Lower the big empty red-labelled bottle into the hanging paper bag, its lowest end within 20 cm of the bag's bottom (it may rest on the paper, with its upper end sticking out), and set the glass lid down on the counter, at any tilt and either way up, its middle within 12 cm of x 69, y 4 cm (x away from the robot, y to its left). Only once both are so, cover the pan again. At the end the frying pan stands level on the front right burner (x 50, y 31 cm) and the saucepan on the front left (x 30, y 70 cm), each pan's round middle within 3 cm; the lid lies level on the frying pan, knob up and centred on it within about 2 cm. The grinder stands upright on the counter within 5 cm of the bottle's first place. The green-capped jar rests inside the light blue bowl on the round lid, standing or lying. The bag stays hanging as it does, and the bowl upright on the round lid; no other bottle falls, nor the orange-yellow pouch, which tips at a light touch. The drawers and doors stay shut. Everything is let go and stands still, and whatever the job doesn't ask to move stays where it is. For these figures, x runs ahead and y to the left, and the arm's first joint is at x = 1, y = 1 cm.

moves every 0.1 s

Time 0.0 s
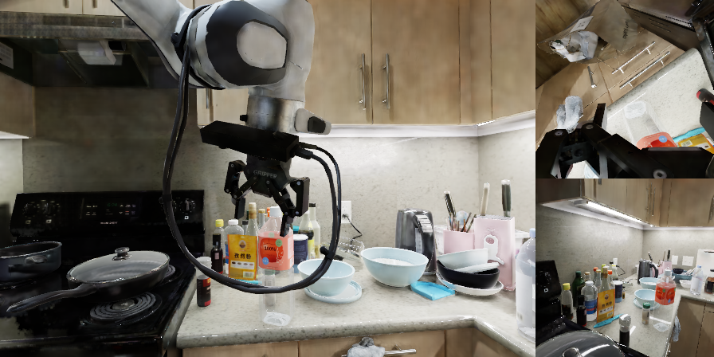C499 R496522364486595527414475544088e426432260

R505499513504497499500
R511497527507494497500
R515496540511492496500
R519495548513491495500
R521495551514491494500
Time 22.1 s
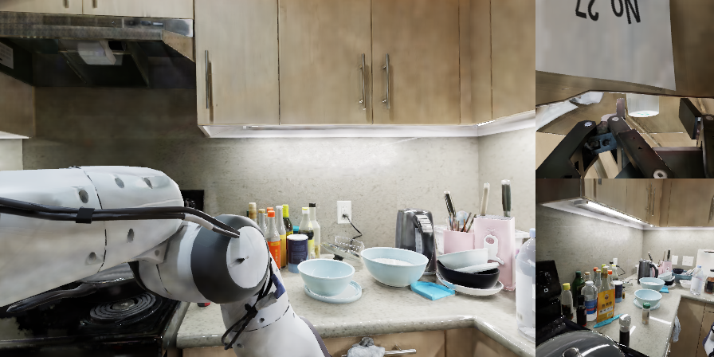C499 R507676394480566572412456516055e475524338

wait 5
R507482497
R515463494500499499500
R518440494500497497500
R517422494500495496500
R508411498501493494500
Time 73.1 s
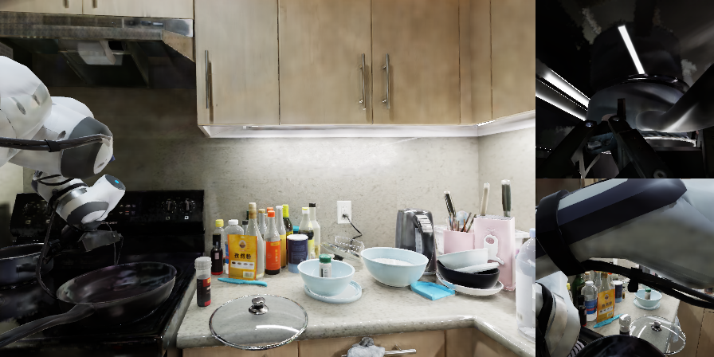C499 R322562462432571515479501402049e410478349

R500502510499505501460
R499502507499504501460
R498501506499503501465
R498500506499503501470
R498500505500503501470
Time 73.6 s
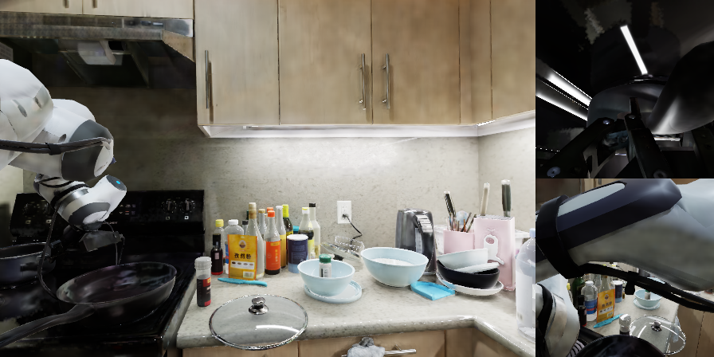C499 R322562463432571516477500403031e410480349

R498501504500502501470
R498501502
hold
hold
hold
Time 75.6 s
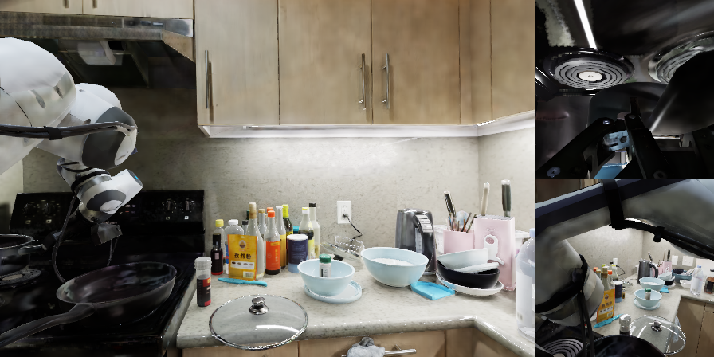C499 R327552446423563491511500401031e421473347

R515479445500481501490
R515481445500481501490
R515484446500482501490
R514492451500484501490
R512499457500487501490
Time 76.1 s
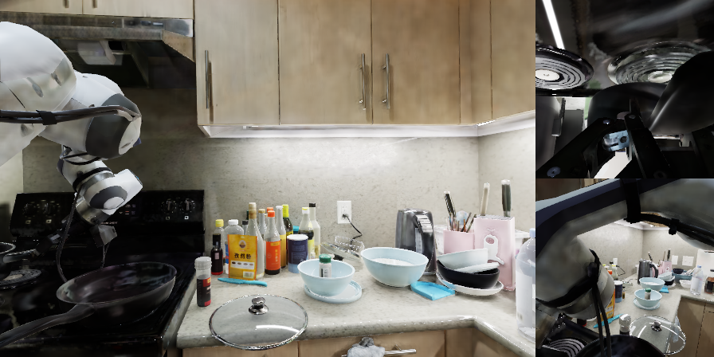C499 R330552434426564479527499404031e424469345

R509497466500490502490
R507498473499493502490
R505497479499495502490
R504494483500496503490
R504496486500496503490
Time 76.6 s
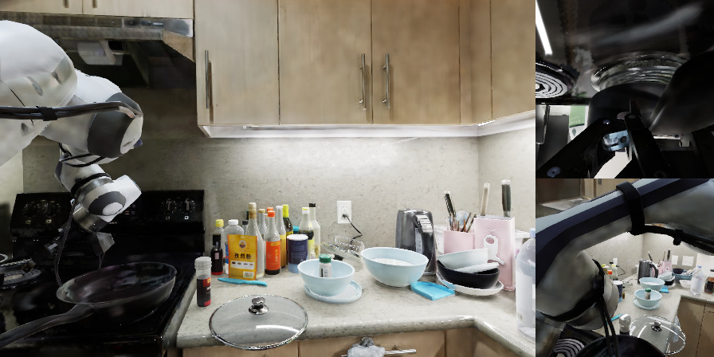C499 R331558428428565474533499406031e425469345

R503497488500497503490
R503498490500497503490
R502495491500497503490
R501495492501498503490
R501495492501498503490
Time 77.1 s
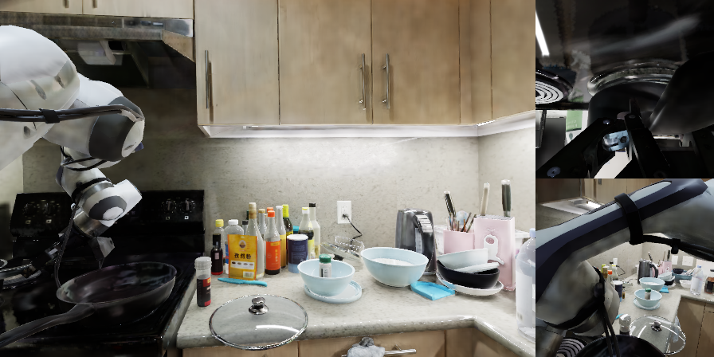C499 R332561428428565473534498406031e425470346

R501496492501498503490
R501496491500498503490
R501494491500497503490
R501492492501497503490
R501492492500497503490
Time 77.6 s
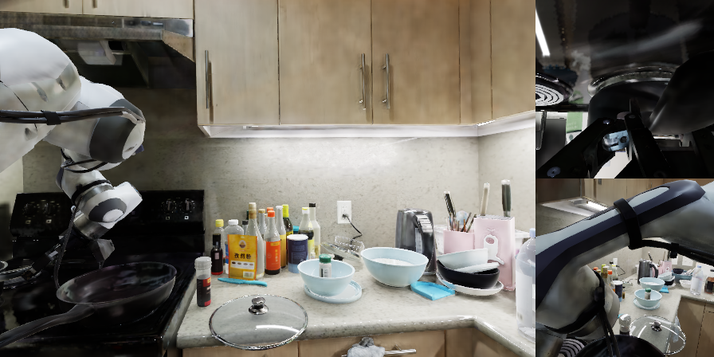C499 R332563428428564474534499406031e425471346

R500492492500498502490
R500492491500498502490
R501492492500498502490
R501492492500498502490
R501492492
R501492492
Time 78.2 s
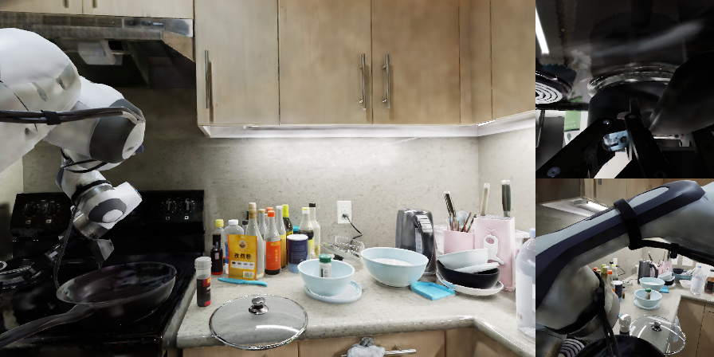C499 R332563427428564473535500406031e425471346

R501492492
R502492495
R502493498
R502495500
R501498500
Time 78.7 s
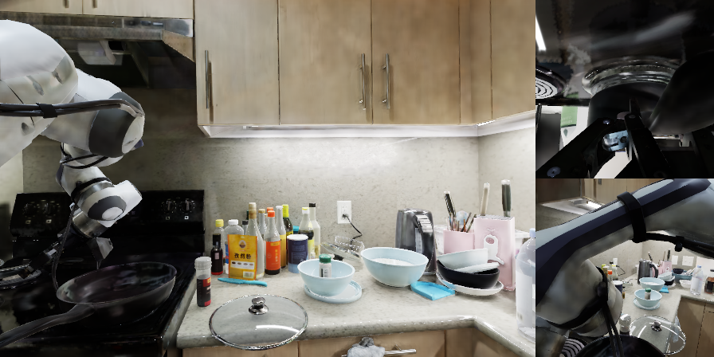C499 R332560426428563472535500407031e426469345

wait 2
R499502501
R499501501
R499501502
R499501502
R498501502501500498490
R498502501502500495490
R498502501503500493490
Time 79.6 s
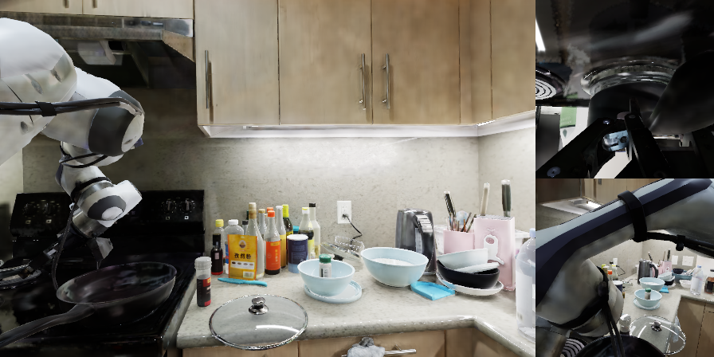C499 R332561425428563472536499407031e426469345

R498503502504500490490
R499503502504500491530
R500503503503501492530
R501503504502502494530
R504506505502502495522
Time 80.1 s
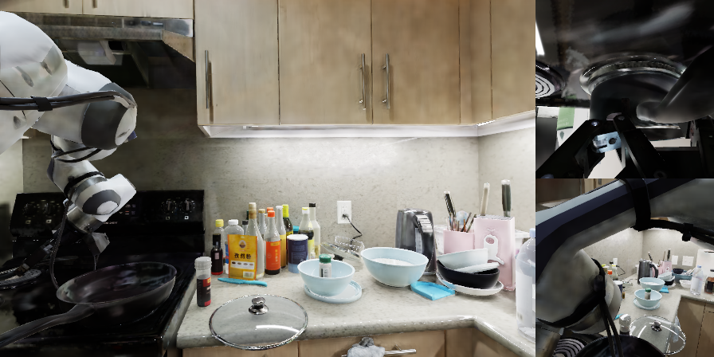C499 R331558425431567473537500407051e423466343

R505511504502502495514
R504513503501502495505
R504514502501502495500
R503511501501501496500
R501508501
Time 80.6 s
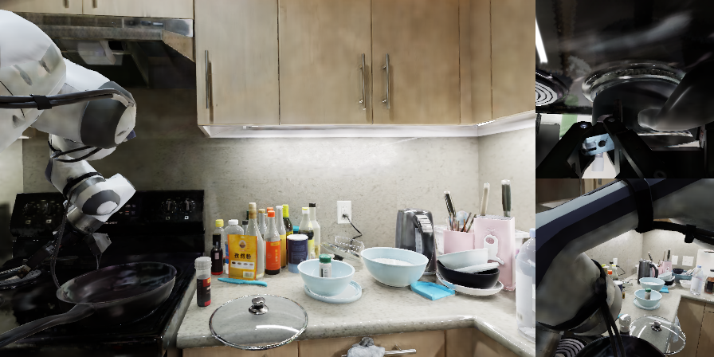C499 R332560425433569474535500406060e423466343

R500504501
R500502501
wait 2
R506482503
R512463505
R527452502501503498500
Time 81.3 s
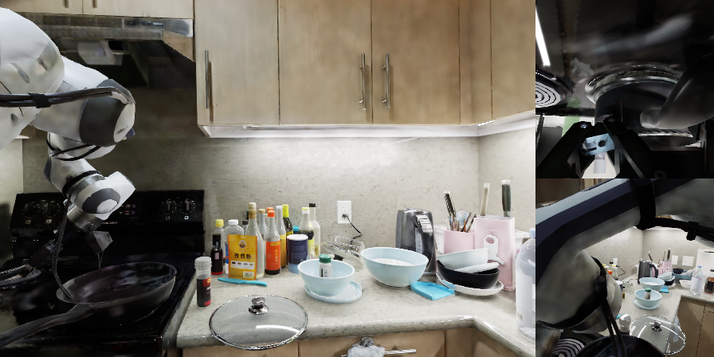C499 R333558427434571476534501406060e423464342

R541445496502505496500
R549459485502508493500
R552476473502510491500
R550491466502511491500
R536498471502510493500
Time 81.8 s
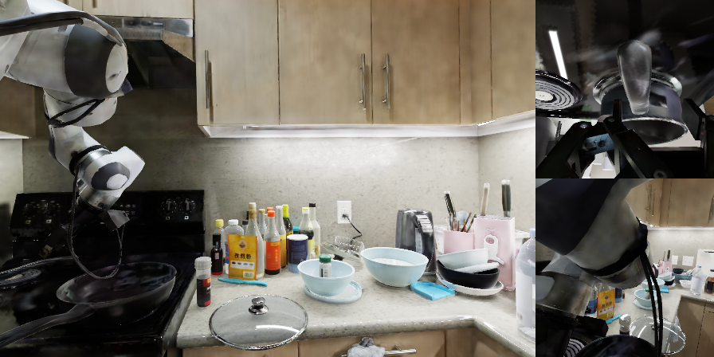C499 R349548425439578486525502403060e426451330

R536502471502511493500
R538504473503512493500
R543505472503513492500
R534502476502510494500
R536500477502511495500
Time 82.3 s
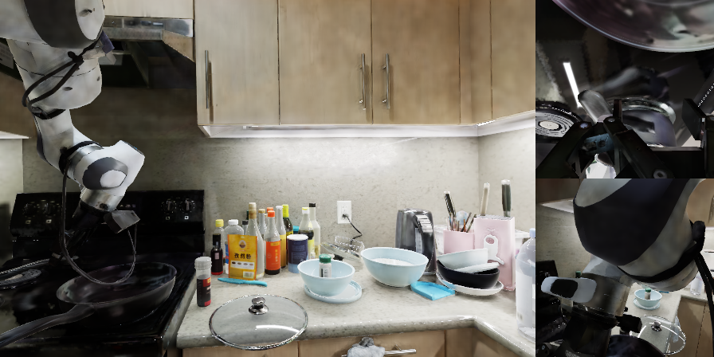C499 R363551418447584496513503401060e425442318

R538500479502513496500
R543503479502515496500
R534502482501512497500
R535502483501512498500
R536502485501513498500
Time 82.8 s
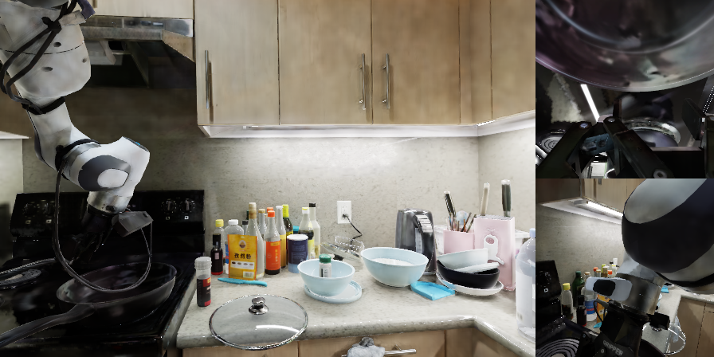C499 R377553414452587505498505400060e424437309

R542503485501515498500
R533501487501512499500
R534501487501513500500
R535501488501514501500
R541503489501515501500
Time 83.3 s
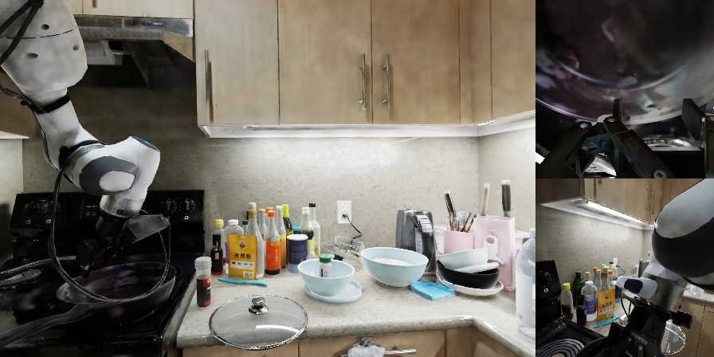C499 R391555411456588514481506402060e424435302

R532502490501512501500
R533502491501512501507
R535503492501513502507
R540504492501514502505
R531502493501511502500
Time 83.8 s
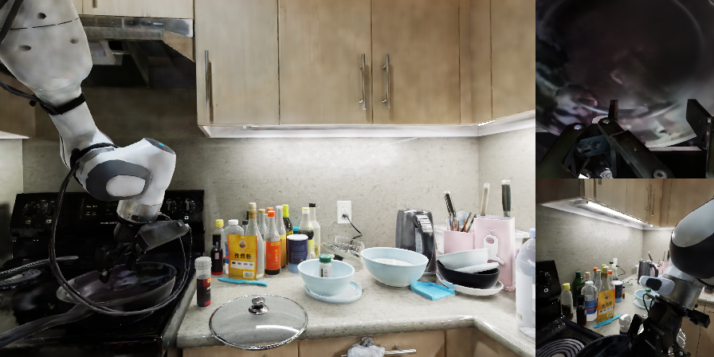C499 R406558409459589522464506407067e424434299

R533502494502511502500
R534502495503512503500
R540504495503514503500
R531503495502510502500
R533503496502511503506
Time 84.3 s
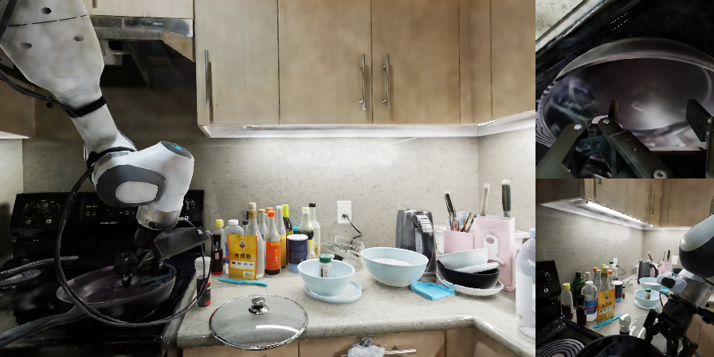C499 R420560408462588529450506414067e425433297

R534503497503512503506
R533503498503512503505
R536504497503512503500
R538504498504513503500
R540505500504513503507
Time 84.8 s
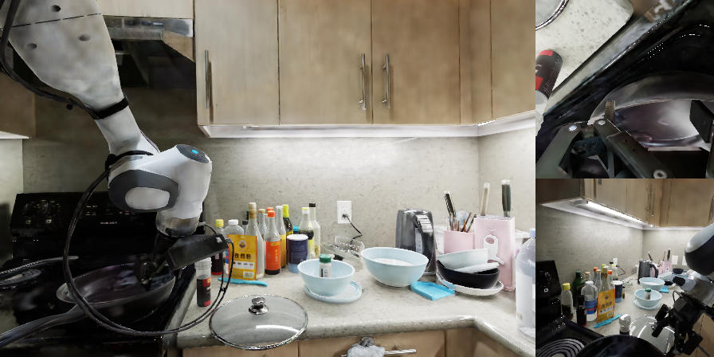C499 R434561407465586537436507424073e427433297

R542506500504514503507
R542508502503514503508
R542509503503513504500
R542511504503513504506
R542511507504513504500
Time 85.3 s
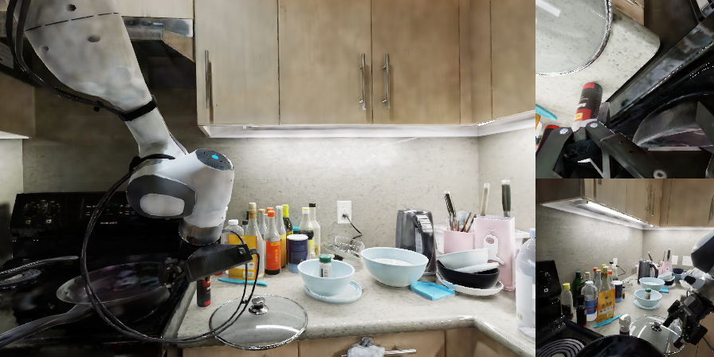C499 R453564405472584546421507439085e431434298

R543510511504513503500
R544510514504513503500
R544509517504512504500
R545510518504512504500
R545510520505511504500
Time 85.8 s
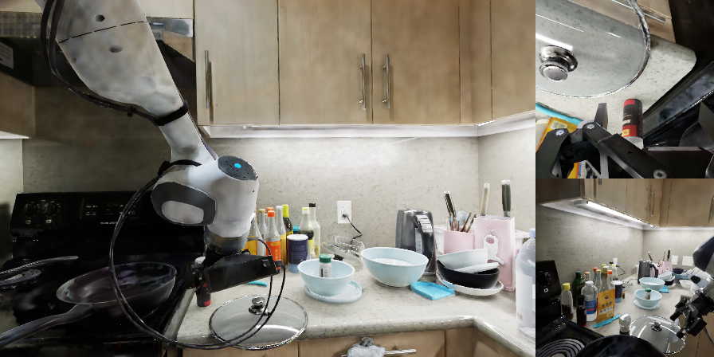C499 R467566405478583552412506453087e435435301

R546511522505510504500
R544511526505509504500
R543511530504507505500
R530509526504504504500
R525509528504503505500
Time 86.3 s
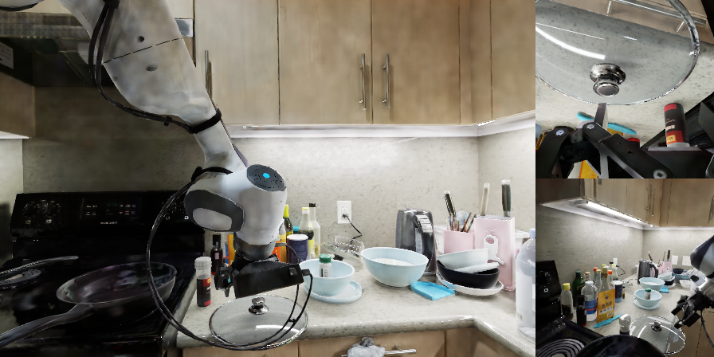C499 R485569410483581557406505465087e443440308

R520509527504503506500
R519508527504502506500
R515506524504502506500
R511507523504501506500
R507508522503501505500
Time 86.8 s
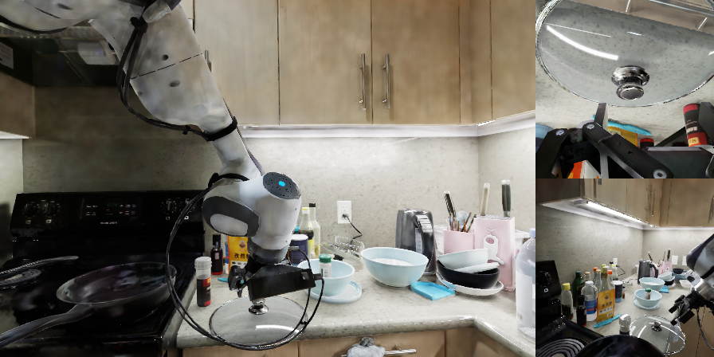C499 R491571414483580558405504468087e448443312

R504508521503501505500
R503508520503501505500
R503507519503501505500
R503507519504501505500
R503506519504501505500
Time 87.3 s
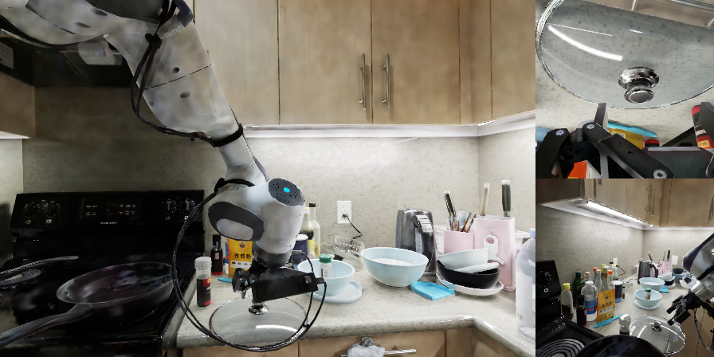C499 R493574418483579559405502469087e450446315

R502505518504501504500
R501503515503500504500
R500502513503500504500
R499501512503500504500
R499501511503500504500
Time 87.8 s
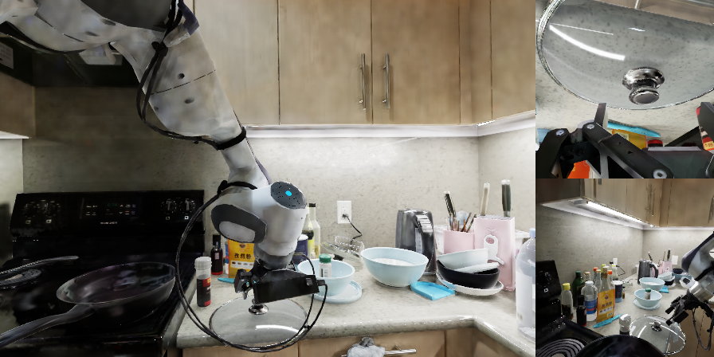C499 R494575419483579559405502469087e451447316

R499500511503500504500
R499500509503499503500
R500501506
R500500503
R499500501
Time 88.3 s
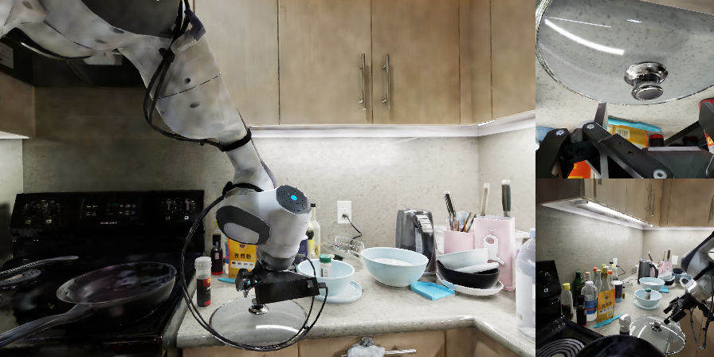C499 R494575422480577561405499470087e453448317

hold
R498499500
hold
hold
hold
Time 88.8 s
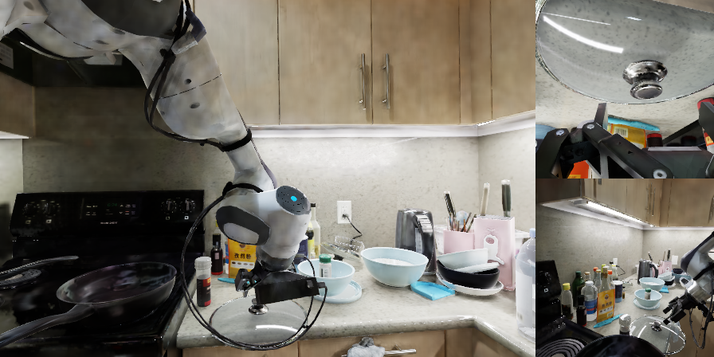C499 R493575422480576561405500469087e453448317

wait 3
R498509506
R496519514
R494527521
R495533525
R498531522
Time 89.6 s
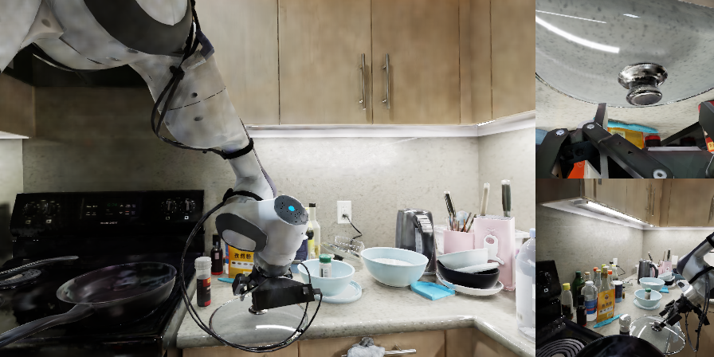C499 R491580426478576562405498468087e455452321

R500525519499502498500
R502518515499502497500
R503513512499502497500
R503510509499501497500
R503508508499501497500
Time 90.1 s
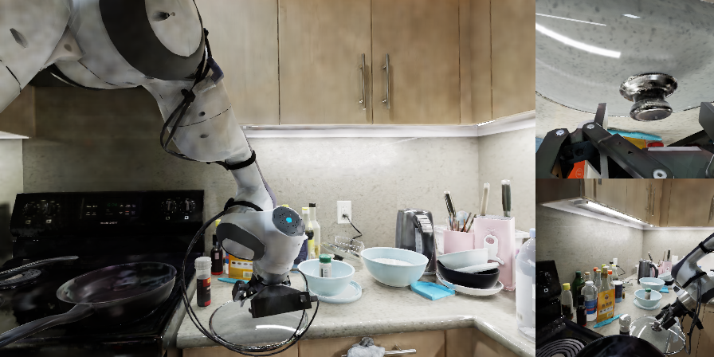C499 R490585430478575562405498468087e457456325

R503507506499501497460
R502506504498501497460
R502506503498501498460
R502505503498501498460
R502505503498501498460
